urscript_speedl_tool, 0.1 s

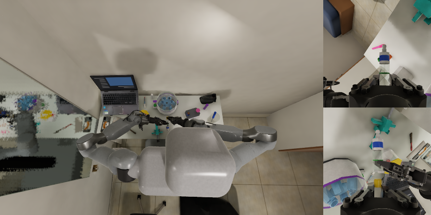R 34 1103 334, -68 58 45, -73 -50 -47, 17. L 26 1142 298, 88 47 -4, -33 67 67, 24. Camera 1296, -2 93 36, 100 2 0

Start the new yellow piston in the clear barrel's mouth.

speedl(in_tool([0.009, 0.019, 0.008, -0.15, -0.09, -0.04]), a=5) # right
rq_move(255) # right
speedl(in_tool([0.000, 0.000, 0.000, 0.00, 0.00, 0.00]), a=5) # left
rq_move(255) # left
